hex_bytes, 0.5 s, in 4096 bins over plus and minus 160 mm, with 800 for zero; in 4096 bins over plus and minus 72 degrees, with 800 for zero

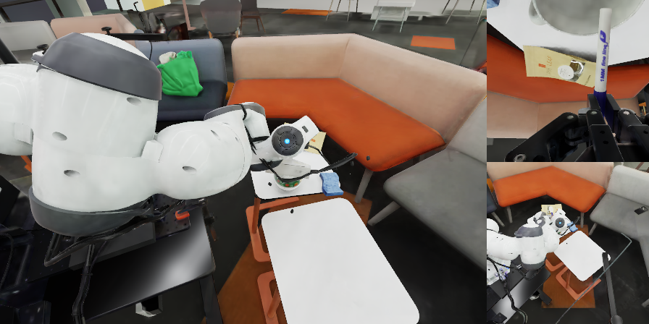R 141 541 648, 18 65 74, -97 -1 25, 13. Camera 738, -4 69 72, 100 6 0

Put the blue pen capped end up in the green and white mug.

7D88128317ED7FB7E2FFD
